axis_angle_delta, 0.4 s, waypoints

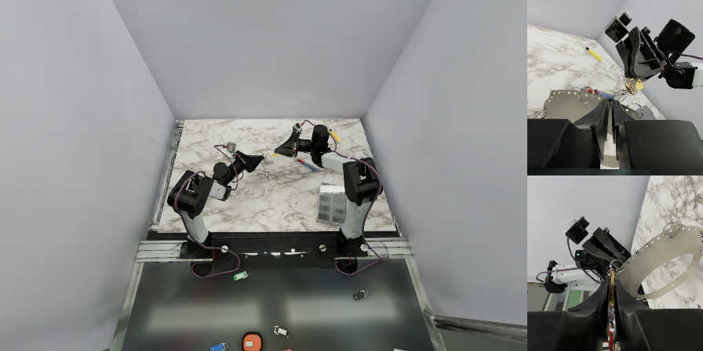R 391 -22 203, 18 98 -7, 16 -10 -98, 3. L 368 58 181, 66 -73 19, -64 -40 65, 3. Camera -169 50 952, 50 -1 -87, -1 -100 0

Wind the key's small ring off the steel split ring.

right position: 0.0 0.0 0.1; rotation: 0.26 -0.97 -0.02 0.1; gripper: 0.0
left position: -0.5 -0.4 0.0; rotation: -0.98 0.21 0.03 2.1; gripper: 0.0
